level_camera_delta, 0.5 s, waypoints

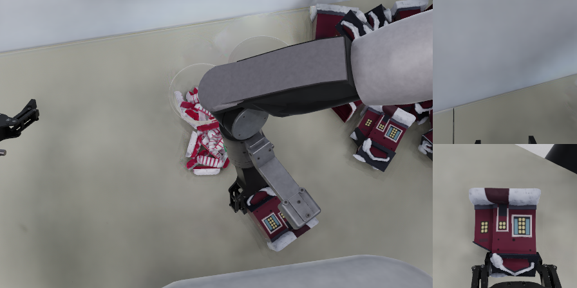R 74 787 176, 18 95 -25, -83 1 -56, 60. L -339 669 300, 9 56 82, 99 1 -11, 70. Camera 855, 0 94 33, 100 0 0

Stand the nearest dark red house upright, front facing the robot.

R497474541530488520459
